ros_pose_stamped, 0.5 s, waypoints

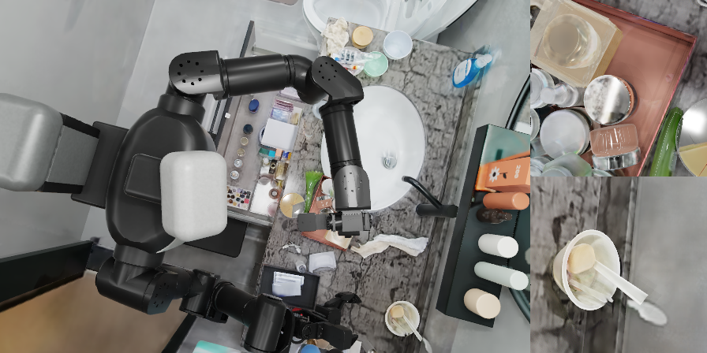R 596 -244 556, 82 9 -56, 13 -99 2, 92. L 479 30 544, 14 4 -99, -29 96 -1, 32. Camera 234 12 1630, -2 7 -100, 97 26 0
right_pose: {position: {x: 0.5958, y: -0.2436, z: 0.5564}, orientation: {x: -0.881, y: -0.063, z: -0.468, w: 0.021}}
right_gripper: {position: 0.0924}
left_pose: {position: {x: 0.4793, y: 0.0299, z: 0.5440}, orientation: {x: -0.146, y: 0.987, z: 0.008, w: 0.073}}
left_gripper: {position: 0.0317}

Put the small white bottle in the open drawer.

left_pose: {position: {x: 0.4851, y: 0.0326, z: 0.4873}, orientation: {x: -0.146, y: 0.987, z: 0.009, w: 0.069}}
left_gripper: {position: 0.0290}
